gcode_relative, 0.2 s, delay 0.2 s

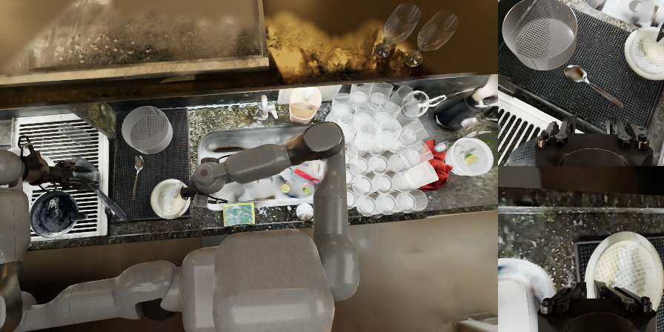R 271 216 224, -7 40 -92, 8 92 39, 14. L 356 521 366, 11 -37 -92, -90 -43 7, 45. Camera 111 -14 1377, 23 -2 -97, -8 -100 0

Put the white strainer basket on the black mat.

T1 G91 G1 X0.1 Y0.2 Z0.9 A0.0 B0.0 C0.0 S43.4
T2 G91 G1 X0.0 Y0.0 Z0.0 A0.0 B0.0 C0.0 S44.8
